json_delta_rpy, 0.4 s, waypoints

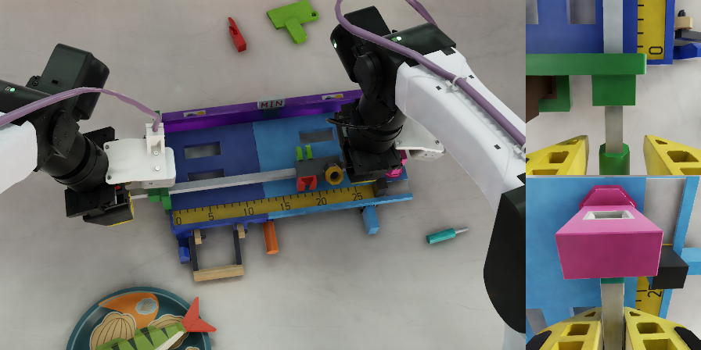R 366 -163 71, -3 5 -100, -99 -14 2, 10. L 324 141 77, 3 -32 -95, -99 -13 1, 35. Camera 3 2 859, 40 -5 -91, -3 -100 4

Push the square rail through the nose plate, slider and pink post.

{"right": {"position": {"x": 1.9, "y": -5.5, "z": 2.0}, "rotation": {"roll": -0.7, "pitch": -0.8, "yaw": 0.2}, "grip": 0.09}, "left": {"position": {"x": -0.1, "y": 0.1, "z": 0.0}, "rotation": {"roll": 0.0, "pitch": 0.1, "yaw": 0.0}, "grip": 0.39}}
